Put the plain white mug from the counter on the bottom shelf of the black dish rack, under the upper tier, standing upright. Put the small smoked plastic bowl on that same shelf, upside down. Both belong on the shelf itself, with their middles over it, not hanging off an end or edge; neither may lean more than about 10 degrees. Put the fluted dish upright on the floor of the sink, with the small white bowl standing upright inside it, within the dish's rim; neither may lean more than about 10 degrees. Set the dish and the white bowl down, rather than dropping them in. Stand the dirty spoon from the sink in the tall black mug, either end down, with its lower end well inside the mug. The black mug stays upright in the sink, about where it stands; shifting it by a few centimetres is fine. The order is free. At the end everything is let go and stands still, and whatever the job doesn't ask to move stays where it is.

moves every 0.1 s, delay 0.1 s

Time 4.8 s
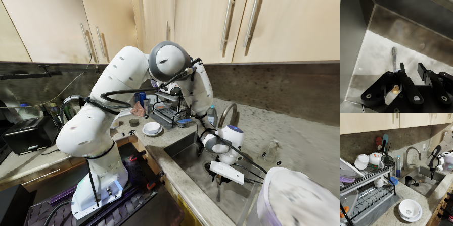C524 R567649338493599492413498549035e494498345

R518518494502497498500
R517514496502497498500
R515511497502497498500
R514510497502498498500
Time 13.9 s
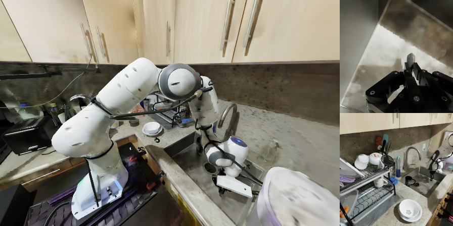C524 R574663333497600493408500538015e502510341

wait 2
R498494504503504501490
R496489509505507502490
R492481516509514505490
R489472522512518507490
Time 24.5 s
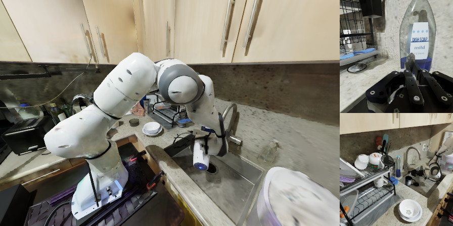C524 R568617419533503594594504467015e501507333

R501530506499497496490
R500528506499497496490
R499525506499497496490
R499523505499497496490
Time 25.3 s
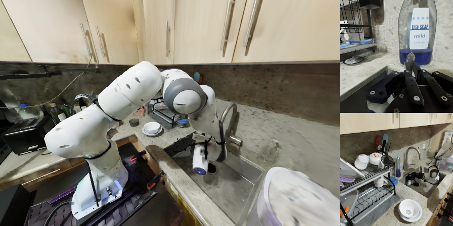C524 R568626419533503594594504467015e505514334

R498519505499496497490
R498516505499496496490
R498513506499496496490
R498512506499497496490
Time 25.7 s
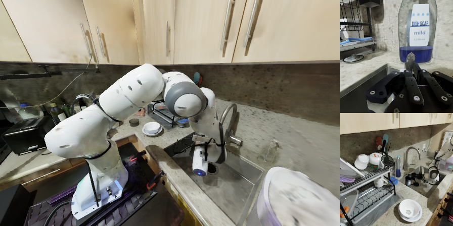C524 R568628419533503594594504467015e505516334

R497512506499497497490
R497512505499497497490
R498511505499497497490
R499508503500498498490
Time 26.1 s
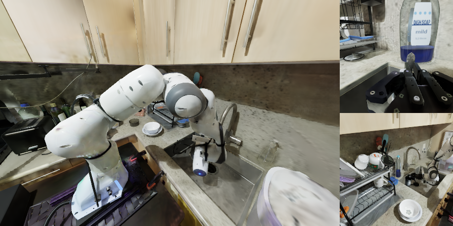C524 R568630420532503595595502468015e506517335

R500504502
hold
hold
R500498499
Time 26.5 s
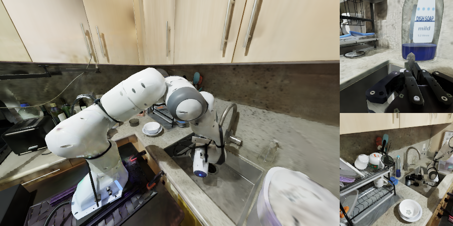C524 R568632421530502595595501470015e506520336

R500497499
R499498499
R499498499
R499498499
R499498499
R499498499
R499498499
R499498499
R499498499
R499498499
R499498499
R499498499
R500498499
hold
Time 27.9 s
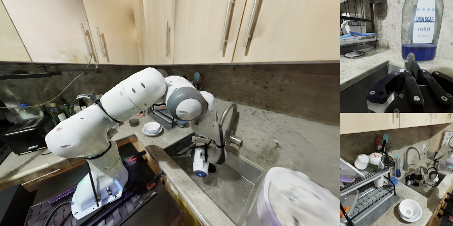C524 R568632421530502595595501470015e506520336

hold
hold
hold
hold
R500501500500500500518
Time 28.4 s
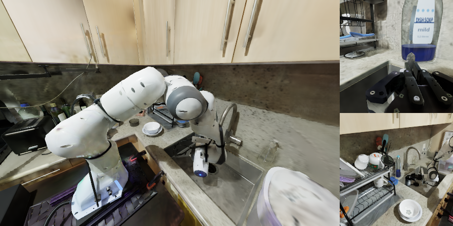C524 R568631421530502595595501469015e506519335

R500501500500500500518
R500501500500500500518
R500501500500500500510
hold
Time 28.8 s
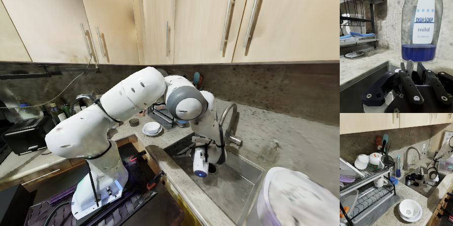C524 R568631421530502595595501469033e506519335

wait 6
R499497495
R497493490
R495489485
R494484482
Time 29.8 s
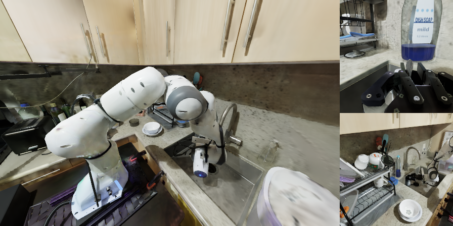C524 R567631419531502595595501469033e506519335

R493481481
R493479482
R492478484
R491476486
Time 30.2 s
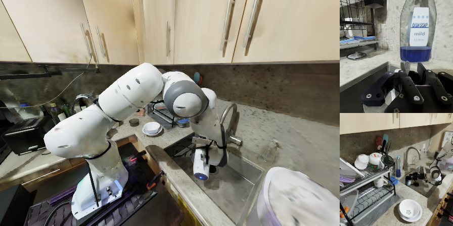C524 R567627414531502595595501469033e505515332

R489469488
R488463490
R483447492499498500500
R478433494498498500500
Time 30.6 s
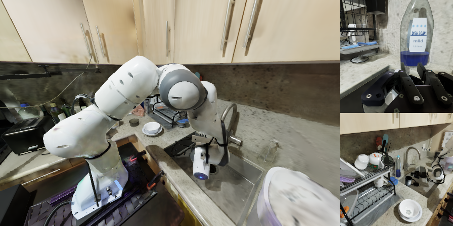C524 R564620411531502595595500469033e502507330

R467426501497496500500
R458424507497495500500
R446431516496494500500
R438440521495493499500
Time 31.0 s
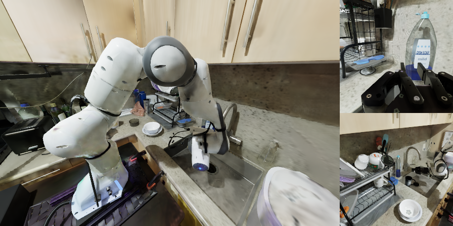C524 R557601412527501596596499473033e491492331

R439457522494494500500
R444469522493494500500
R451477521493496500500
R468484515494498500500
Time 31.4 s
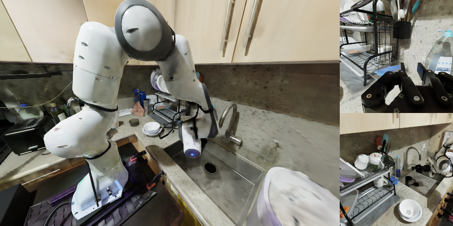C524 R540588419519503598598498481033e478479333

R470488515494498500500
R469491517494497500500
R464493520494496500500
R471494517495497500500
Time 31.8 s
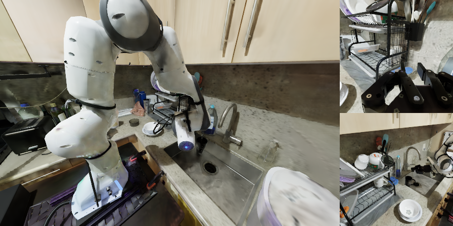C524 R529585423513507599599497487033e470474335

R470496518495497499500
R468497519494496499500
R464499522494495499500
R471499518494497499500
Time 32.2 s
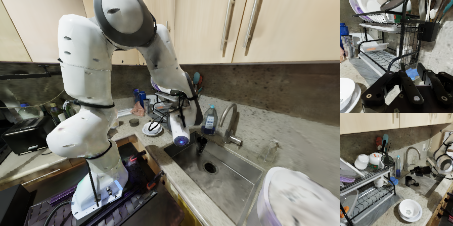C524 R518585428507510599600496493033e465472337

R470500519494496498500
R469502519494496498500
R464503522494494498500
R472503518495496498500
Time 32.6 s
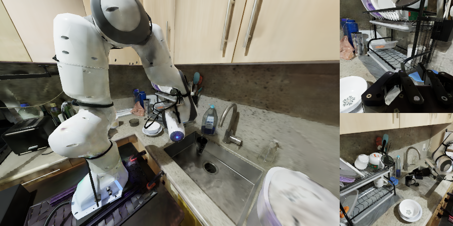C524 R507586434500514599600496501033e461470339

R471504519496495497500
R470506519496495497500
R465508522495494497500
R473507519496495496500
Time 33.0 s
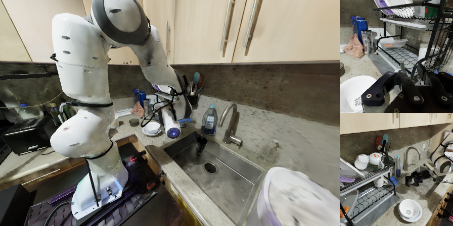C524 R497588439492517598600497508033e459470341

R471508519496495496500
R469509519496494496500
R464512520496493496500
R472510518496495496500
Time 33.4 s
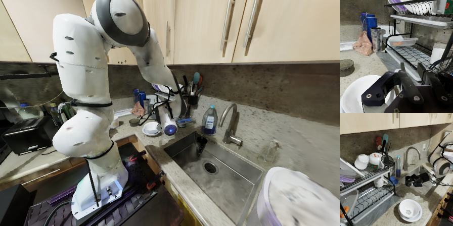C524 R486590443485520597599497516033e457470344

R470512518496495495500
R468514518496494495500
R463516519496492495500
R471514517497494496500
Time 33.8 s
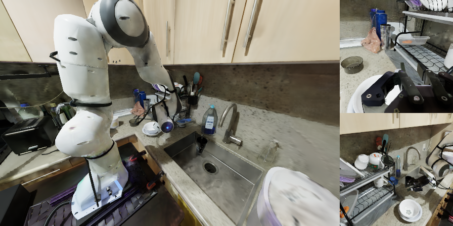C524 R475593447477524594597495524033e456470346

R470515517497494496500
R468517517497493496500
R463519519496492495500
R471516518497494496500
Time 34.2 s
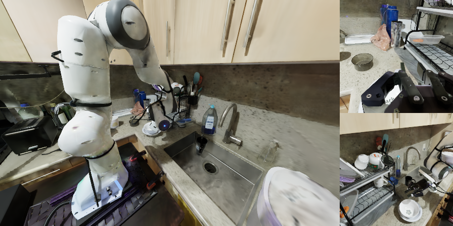C524 R464596449470527591594495533033e456470349

R470516519497493496500
R469516519497493495500
R464519519497491495500
R471516518498493496500
